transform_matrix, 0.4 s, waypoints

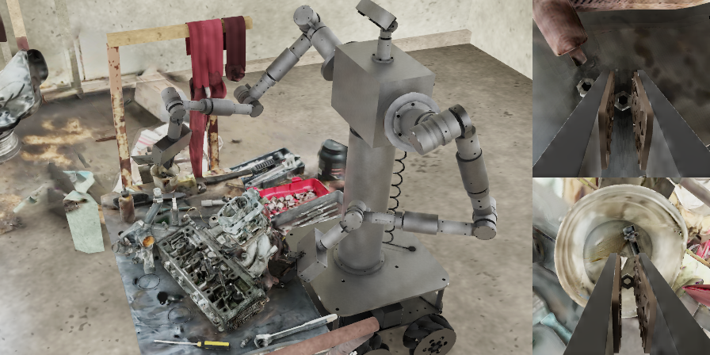R 573 -365 127, 11 -41 -91, -84 -52 13, 7. L 343 216 17, 60 -24 -76, -38 -93 0, 10. Camera 869 1469 1317, -29 -77 -56, -94 35 0
right matrix: 0.524 -0.845 0.108 0.573 -0.751 -0.518 -0.409 -0.365 0.402 0.134 -0.906 0.127; gripper: 0.007
left matrix: 0.708 -0.376 0.598 0.343 -0.288 -0.927 -0.241 0.216 0.644 -0.002 -0.765 0.017; gripper: 0.010

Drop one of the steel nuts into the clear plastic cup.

right matrix: 0.515 -0.853 0.090 0.566 -0.760 -0.502 -0.413 -0.375 0.397 0.144 -0.906 0.087; gripper: 0.000
left matrix: 0.709 -0.376 0.597 0.343 -0.288 -0.927 -0.241 0.216 0.644 -0.002 -0.765 0.017; gripper: 0.000
